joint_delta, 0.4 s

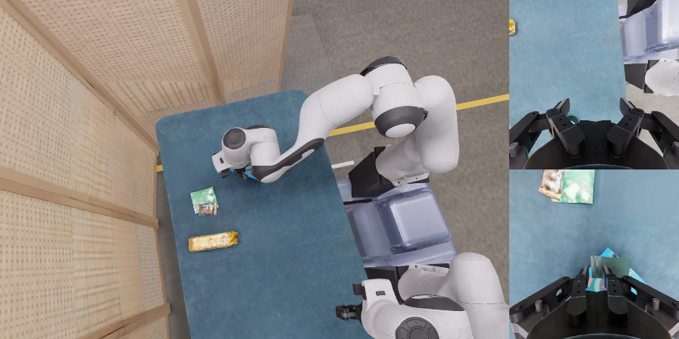R joints -9 34 11 -103 -9 136 -58, 654 -247 82, 0 0 -100, 33 -94 0, 24. L joints 0 -40 0 -153 0 112 45, 331 251 311, 0 -1 -100, -100 0 0, 85. Camera 616 97 1234, -2 -28 -96, -100 6 0

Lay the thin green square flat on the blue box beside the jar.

R493471510515513457488521
